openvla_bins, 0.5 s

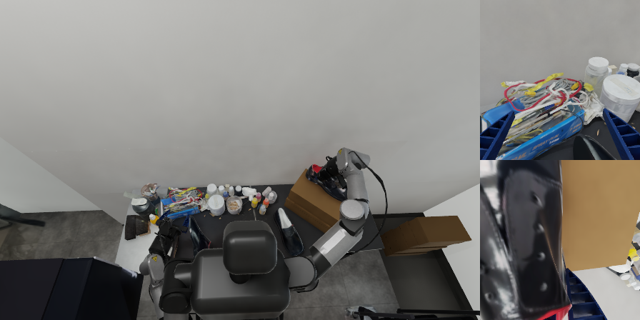R 415 94 1214, -22 39 90, -72 56 -41, 9. L -329 291 1191, 24 -63 74, 97 21 -13, 102. Camera 1352, 1 -55 -84

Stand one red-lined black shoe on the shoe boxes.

126 133 134 127 128 128 0 128 128 128 128 128 128 255
